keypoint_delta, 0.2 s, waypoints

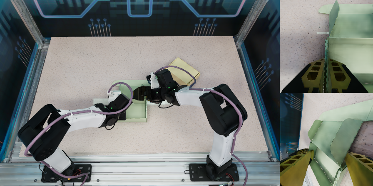R 4 898 502, -74 63 23, 67 70 26, 77. L -111 922 443, -1 82 57, 100 1 0, 6. Camera 951, 0 86 50, 100 0 0

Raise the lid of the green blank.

R497484480503485527495458564 L501500500495499501504500500
